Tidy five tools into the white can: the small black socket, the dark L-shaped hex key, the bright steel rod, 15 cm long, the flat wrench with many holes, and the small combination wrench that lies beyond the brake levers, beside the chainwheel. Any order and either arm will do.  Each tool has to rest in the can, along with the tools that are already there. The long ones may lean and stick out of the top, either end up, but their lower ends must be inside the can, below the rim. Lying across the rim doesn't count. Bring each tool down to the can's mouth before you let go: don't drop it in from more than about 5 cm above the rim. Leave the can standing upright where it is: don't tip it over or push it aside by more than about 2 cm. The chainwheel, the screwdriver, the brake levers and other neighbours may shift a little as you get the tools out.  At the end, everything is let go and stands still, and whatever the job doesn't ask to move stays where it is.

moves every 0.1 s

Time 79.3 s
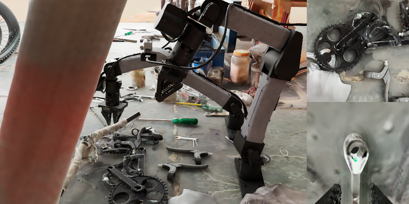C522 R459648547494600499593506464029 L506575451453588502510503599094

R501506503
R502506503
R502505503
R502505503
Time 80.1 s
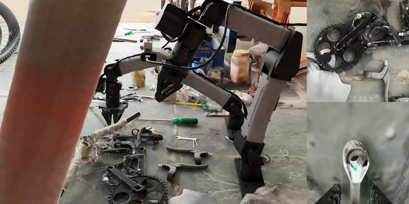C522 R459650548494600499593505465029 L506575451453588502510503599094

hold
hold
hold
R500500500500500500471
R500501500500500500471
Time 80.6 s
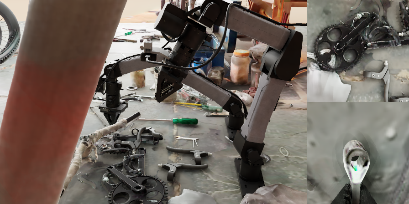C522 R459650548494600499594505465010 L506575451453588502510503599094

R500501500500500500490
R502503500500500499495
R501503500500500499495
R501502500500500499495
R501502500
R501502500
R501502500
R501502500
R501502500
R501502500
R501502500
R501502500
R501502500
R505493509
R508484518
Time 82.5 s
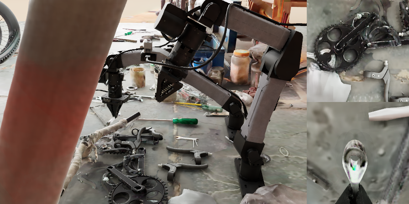C522 R462640555494600500594505466005 L506575451453588502510503599094

R519430513508495507495
R520435518510495508495
R522446523512495508495
R528452527513494508495
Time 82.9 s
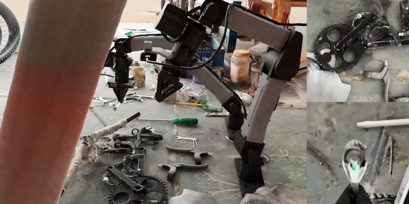C522 R468627558491599504595510471005 L506575451453588502510503599094

R524448530515493512495
R518445533517491516495
R516446533518490518495
R516451534518489518495
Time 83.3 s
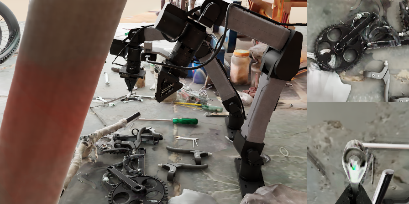C522 R479616567484598513596518480005 L506575451453588502510503599094

R517454536519489517495
R516456538520489517495
R515456538521488517495
R515456539521487516495
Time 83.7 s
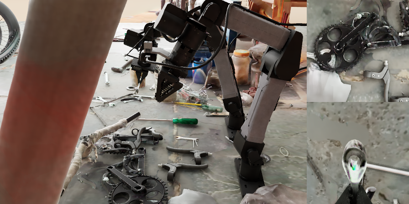C522 R488610576475594521596527493005 L506575451453588502510503599094

R515456539521487515495
R515456540522487513495
R516456540523487512495
R515457540524487510495
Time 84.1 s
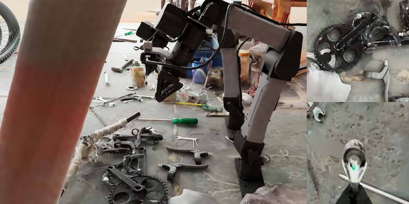C522 R495603586467590529594532508005 L506575451453588502510503599094

R515457541524487508495
R514456542525488506495
R514456542526488505495
R514457542527489504495
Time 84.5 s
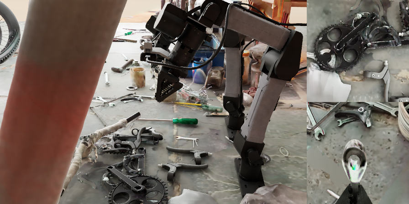C522 R501598598463585538593530523005 L506575451453588502510503599094

R515456542527489503495
R514454544528490502495
R513453544528491502495
R513451544529492502495
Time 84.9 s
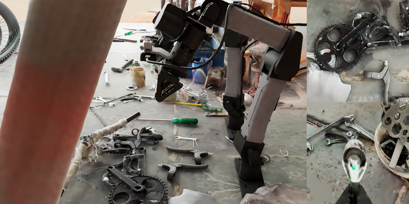C522 R506594608463581546591522535005 L506575451453588502510503599094

R512448544530492503495
R512446545530492504495
R512445544530493505495
R511449541529493506495
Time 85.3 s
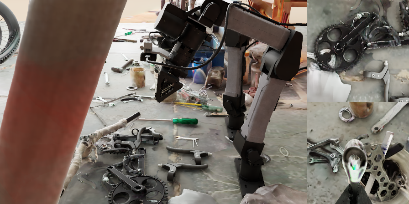C522 R512589623463573557589509545005 L506575451453588502510503599094

R508452537528492507495
R504462529527491509496
R501469524526490511495
R496475514522492511495
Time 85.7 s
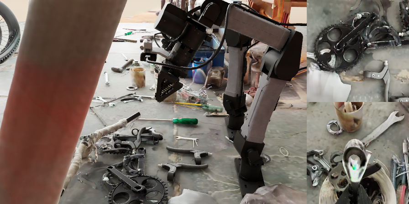C522 R517591631461567563586502551005 L506575451453588502510503599094

R492476510519494512496
R490475507518496512496
R491477506516497512495
R493479505516498512496
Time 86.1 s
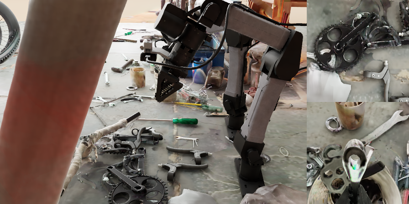C522 R517600632459565563584501554005 L506575451453588502510503599094

R493478505515499512495
R493472505515499512495
R492469506515499512495
R492469507515499512495
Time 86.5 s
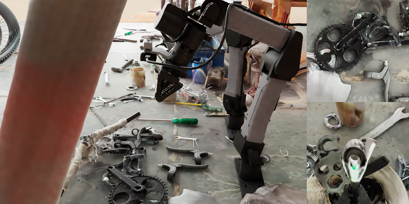C522 R517605632458564564584501554005 L506575451453588502510503599094

R493473505514499511495
R493472505513499511496
R493471505513499511495
R492470505513499510495
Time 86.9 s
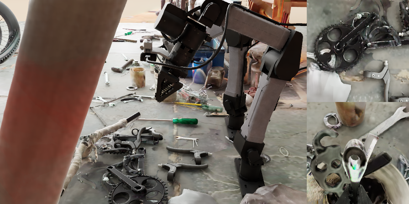C522 R517607632457563565584501554005 L506575451453588502510503599094

R493473505512499510495
R493474505512499510496
R493475505512499510495
R493474505511499509495
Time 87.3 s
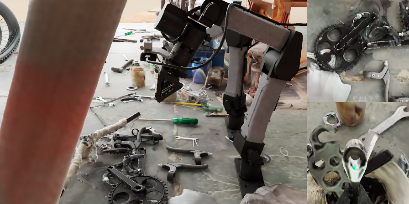C522 R517609632457562566584501554005 L506575451453588502510503599094

R492471505511499509496
R492470505511499509496
R492470505511499509496
R492470505511499509495
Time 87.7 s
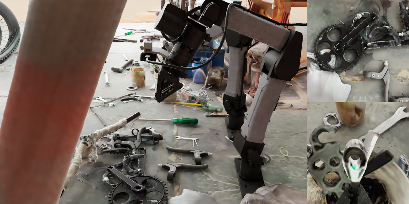C522 R517609632457561566584501554005 L506575451453588502510503599094

R493471505511499509495
R493471504510499508496
R494472504509499508495
R495474504508499507495
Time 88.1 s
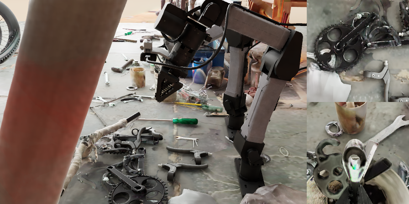C522 R516605633454556569584502555005 L506575451453588502510503599094

R496482504506500505496
R497493502503500502495
hold
R501504501
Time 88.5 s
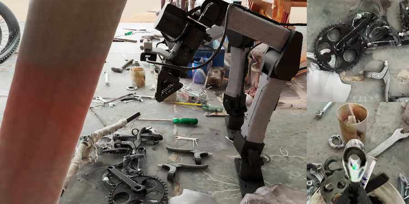C522 R515601634451550571583503555005 L506575451453588502510503599094

R501504500
R501504500
R501504500
R501503500
R501503500
R500503500
R500503500
R500503500
R500503500499500499536
R500503500499500499536
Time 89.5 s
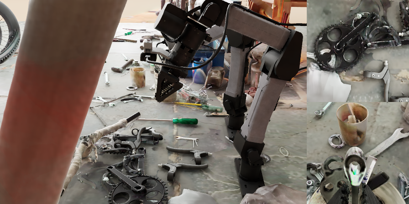C522 R515601634451551571583502555027 L506575451453588502510503599094

R500503500499500499525
R500503500
R500503500
R500503500
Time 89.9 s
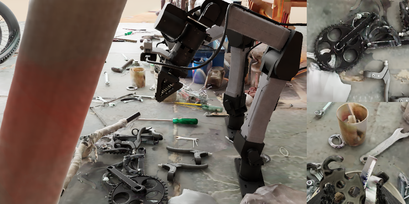C522 R515601633451551571583502555039 L506575451453588502510503599094

R500503500
R500503500
R504490494
R508476489498500499500
R512463482497500498500
R514448478497500499500
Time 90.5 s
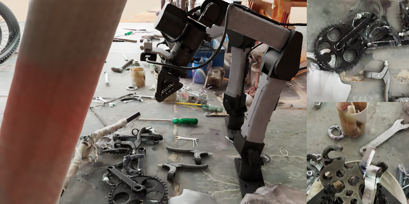C522 R517599631453556568583502555039 L506575451453588502510503599094

R517446474497500499500
R518456471494500497500
R520471468491500494500
R521478467489500493500
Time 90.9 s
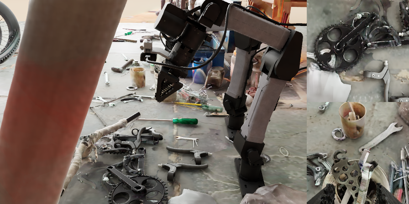C522 R521586626454559567583502555039 L506575451453588502510503599094

R516485473491500495500
R511488480495500498500
R506492486
R503491490
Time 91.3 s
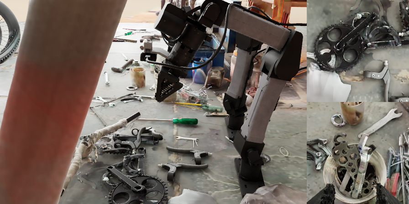C522 R524586621458567561583501555039 L506575451453588502510503599094

R502488492
R501486493
R500486494502500503500
R500489497
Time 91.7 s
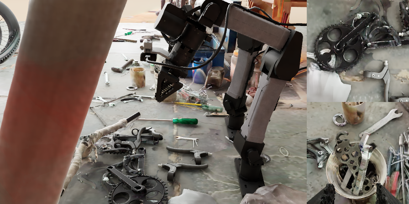C522 R525583619457566562583502556039 L506575451453588502510503599094

R499494499
hold
hold
hold
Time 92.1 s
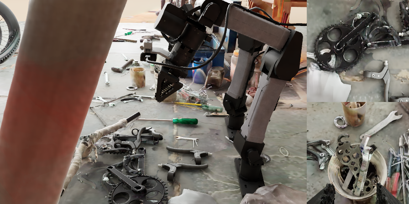C522 R525582619457565562583502555039 L506575451453588502510503599094

hold
hold
hold
hold
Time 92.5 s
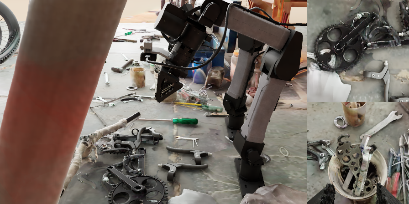C522 R525582619457565562583503555039 L506575451453588502510503599094

hold
hold
hold
hold
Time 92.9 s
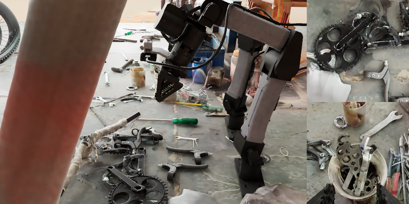C522 R525582619457565562583503555039 L506575451453588502510503599094

hold
hold
hold
hold
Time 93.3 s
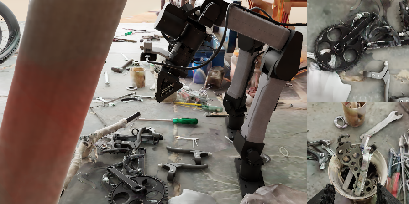C522 R525582619457565562583503555039 L506575451453588502510503599094

done
